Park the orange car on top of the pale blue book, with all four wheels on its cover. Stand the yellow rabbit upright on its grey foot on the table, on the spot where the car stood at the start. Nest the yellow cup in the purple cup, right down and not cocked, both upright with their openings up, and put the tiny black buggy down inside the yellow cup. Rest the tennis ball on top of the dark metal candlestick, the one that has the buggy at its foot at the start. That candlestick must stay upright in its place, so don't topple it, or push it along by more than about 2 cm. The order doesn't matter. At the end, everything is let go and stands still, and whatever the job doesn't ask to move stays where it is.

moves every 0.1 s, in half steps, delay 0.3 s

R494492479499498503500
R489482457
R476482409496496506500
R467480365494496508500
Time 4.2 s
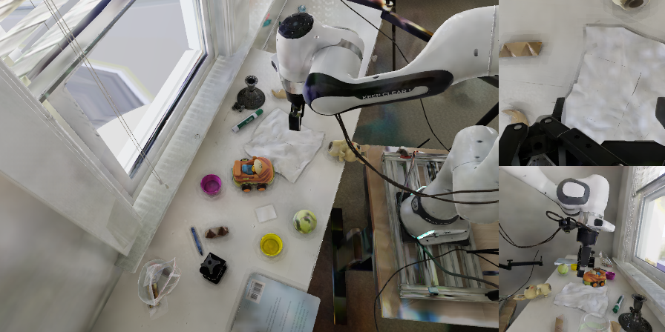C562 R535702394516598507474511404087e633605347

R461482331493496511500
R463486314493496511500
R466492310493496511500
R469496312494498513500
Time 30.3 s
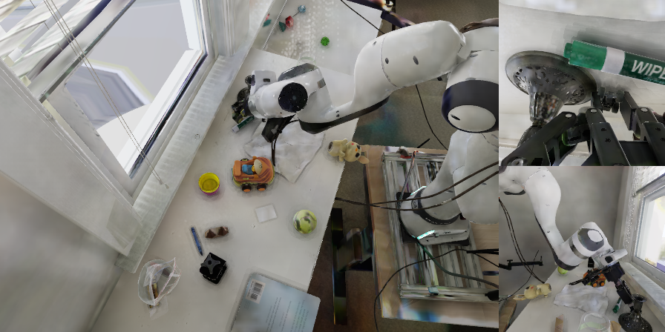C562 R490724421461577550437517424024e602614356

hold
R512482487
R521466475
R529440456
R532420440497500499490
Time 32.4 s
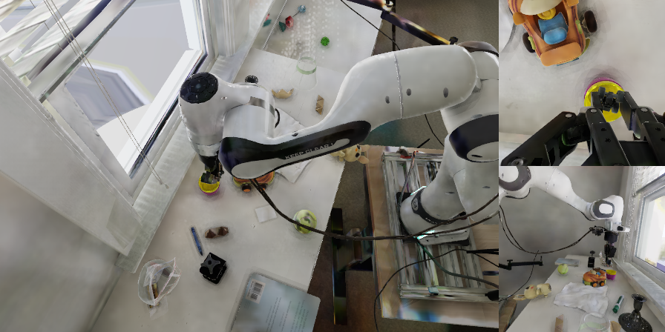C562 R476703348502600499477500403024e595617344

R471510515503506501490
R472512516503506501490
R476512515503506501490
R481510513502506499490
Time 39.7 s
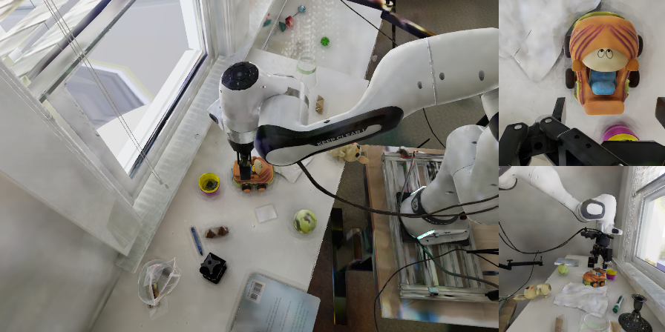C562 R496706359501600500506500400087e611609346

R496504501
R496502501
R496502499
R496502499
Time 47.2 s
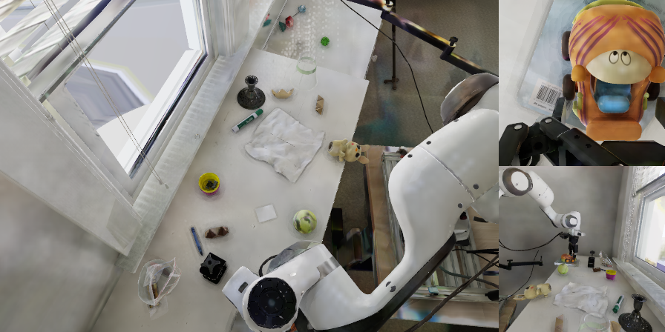C562 R507716264500600501509501400087e603614327

R503498501
R503498501
R503474501
R503452501
R508420510
R513396519
R556400544
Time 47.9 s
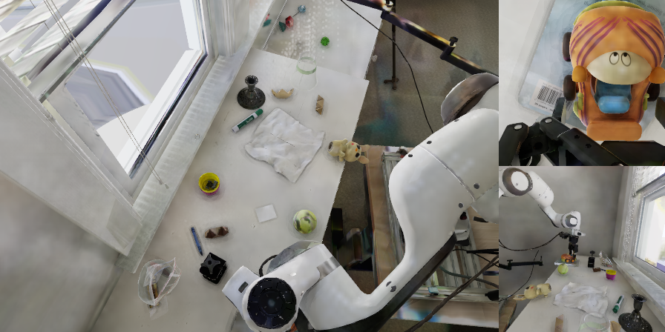C562 R507715265501600501509501400087e604614327

R597414569496502499500
R637448591
R664478609493502498500
R657498637496502499500
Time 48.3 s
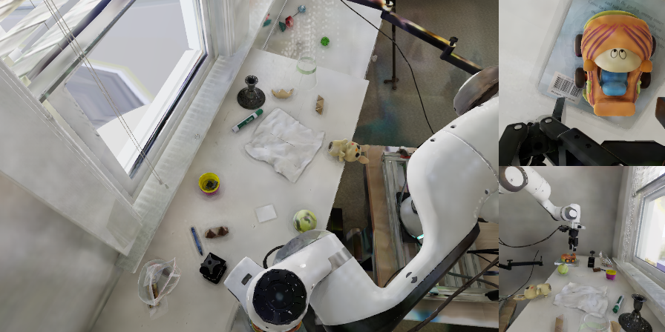C562 R510700269500600503508503400087e612610330

R640506658494504502500
R586512680492504503500
R540514688491504503500
R512534674491504503500
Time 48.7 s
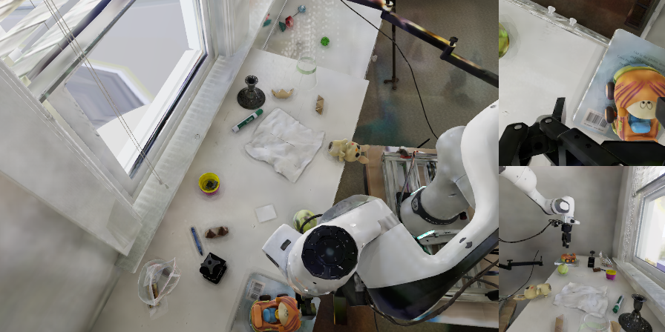C562 R530696286502600504505504400087e632605337

R498554656491502505500
R502570607493498505500
R508574569496496506500
R508552533498496505500
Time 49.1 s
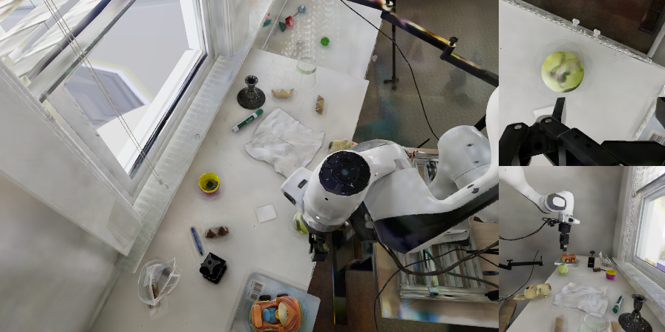C562 R534698314502600502501502400087e645605343

R504528511498496507500
R499510504498494507500
R495502504499494509500
R495500504498496507500
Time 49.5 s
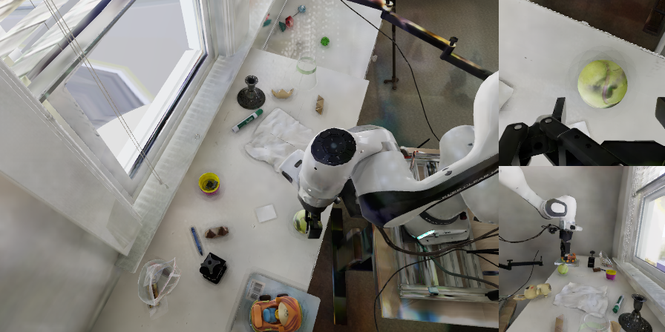C562 R536707322504600501500500400087e646605344

R495502504498496507500
R497502503499496504500
hold
hold
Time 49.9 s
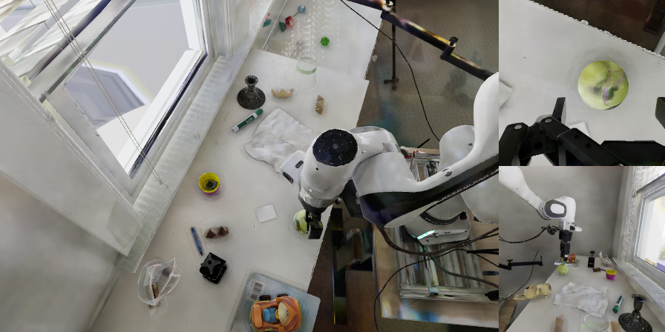C562 R536707322502600500502500400087e647605345

hold
hold
hold
hold
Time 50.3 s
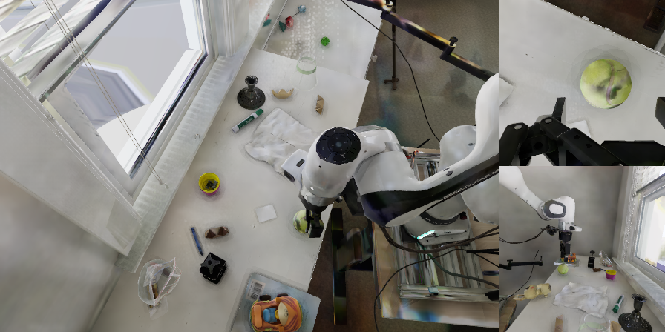C562 R535707323500600500503500400087e648605345

hold
hold
R501518497
R501536496
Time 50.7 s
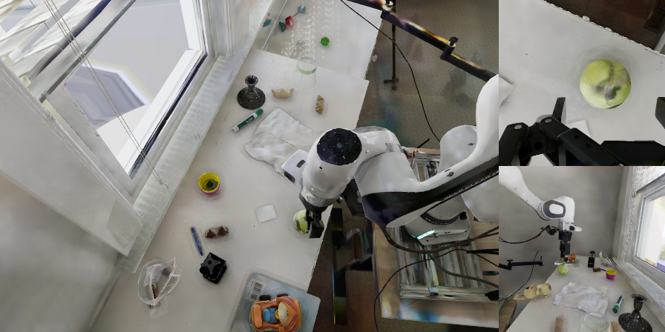C562 R535707323500600500503500400087e648605344

R501554496
R501566496
R499570496
R497566497
R496556495
R494544496
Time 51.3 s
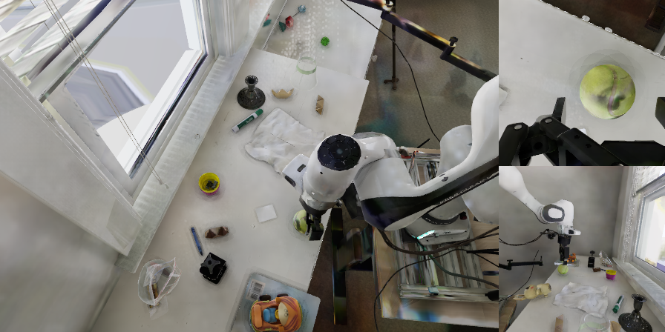C562 R536715323500600500504500400087e646605344

R494528496
R494516496
R495510498
R497508497
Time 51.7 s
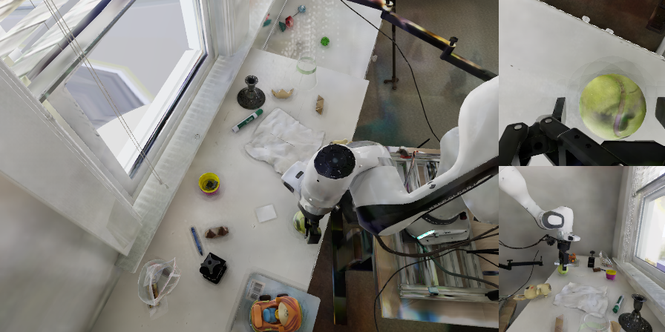C562 R536721323500600500504500400087e643604343

R497506497500502500460
R497506497500502500460
R497504497500502500460
R499502498500502500460
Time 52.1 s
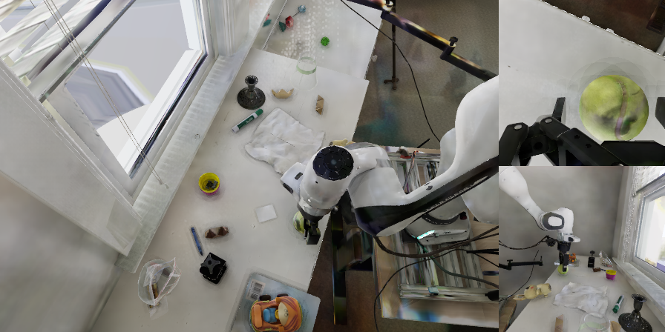C562 R536722323500600500504500400086e642604343

R499500498500502500460
R499498498500502500460
R499498498500502500460
R499476503500500500460
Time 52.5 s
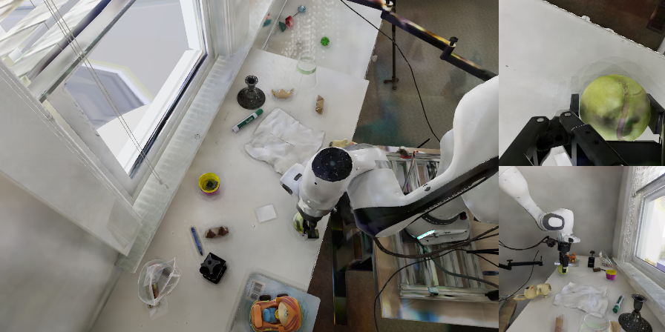C562 R536723323500600500503500400062e641604343

R498454505
R493410522
R492372537
R484356574500500500490
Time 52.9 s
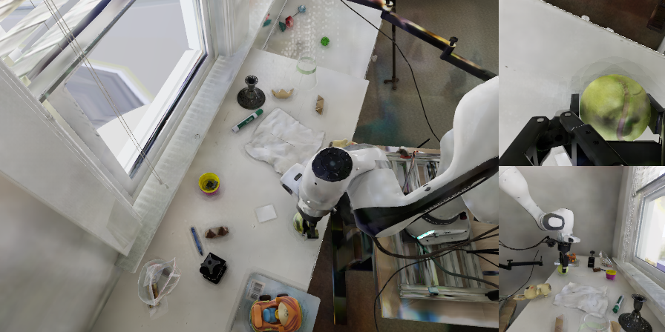C562 R535722322500600500503500400062e642604343

R478356606
R470394642499498498490
R463434668
R457468681503498497490
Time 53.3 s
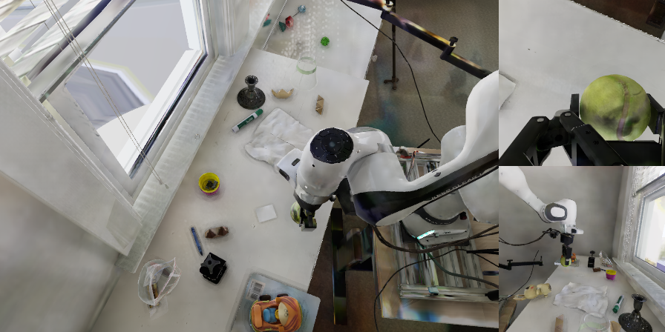C562 R532708327499600500500500400062e645605344

R454488685504498494490
R448498682504498494490
R443498680506496492490
R440498681506496494490
